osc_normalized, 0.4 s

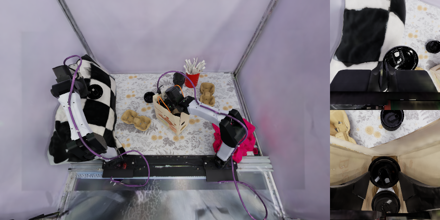R 322 19 145, 50 51 -70, 72 -69 1, 70. L 316 457 313, 66 22 -71, 32 -95 0, 8. Camera -184 4 957, 51 2 -86, 1 -100 -2

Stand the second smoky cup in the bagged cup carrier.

[0.000, 0.002, 0.004, 0.000, 0.000, 0.000, 0.32, 0.000, 0.000, 0.000, 0.000, 0.000, 0.000, 1.00]
